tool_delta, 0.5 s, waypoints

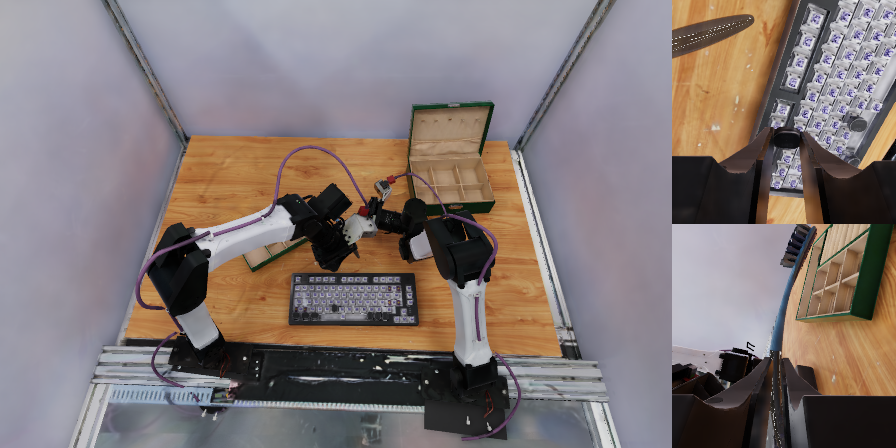R 1 857 510, -97 -4 26, 5 95 31, 9. L -24 851 390, 45 90 -1, 31 -16 -94, 19. Camera 954, -2 86 51, 100 3 0

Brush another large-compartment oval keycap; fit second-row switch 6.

R500500500501500499491 L487557517511495532481
